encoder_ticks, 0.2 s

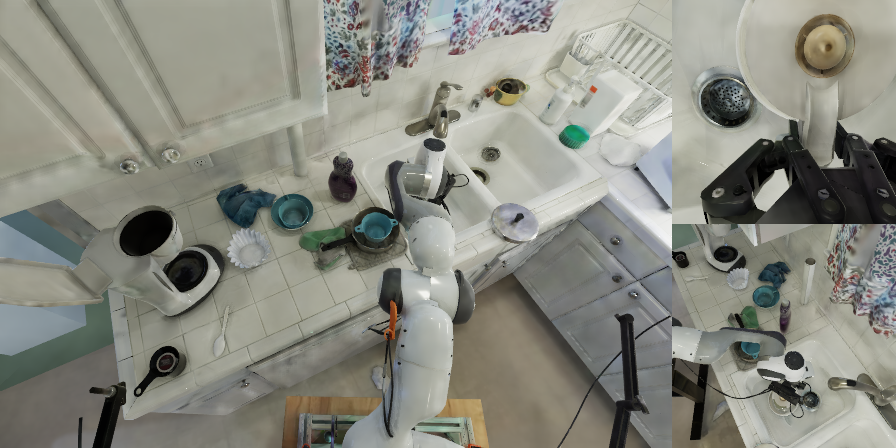R joints -10 67 1 -46 0 113 -66, 789 -130 119, 2 2 -100, -83 56 0, 31. Camera 67 134 1205, 51 2 -86, 2 -100 -1
1931,2805,2061,1525,2053,3333,1300,31

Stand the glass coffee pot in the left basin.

1937,2803,2055,1514,2051,3349,1305,52
